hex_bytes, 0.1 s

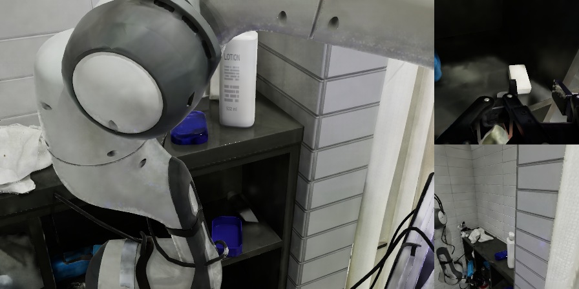R -121 696 688, 0 44 90, 100 -4 2, 45. Camera 738, 0 51 86, 100 0 0

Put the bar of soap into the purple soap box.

7EF80383C8008008007E9
